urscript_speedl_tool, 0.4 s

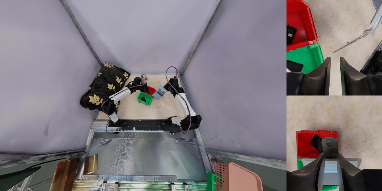R 216 724 510, -3 63 78, 80 49 -36, 20. L 28 761 486, 76 55 34, 64 -55 -53, 15. Camera 972, -3 87 49, 100 4 0

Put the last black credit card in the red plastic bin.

speedl(in_tool([0.000, 0.000, 0.000, 0.00, 0.00, 0.00]), a=5) # right
rq_move(255) # right
speedl(in_tool([-0.032, 0.086, -0.003, -0.14, 0.45, -0.54]), a=5) # left
rq_move(207) # left
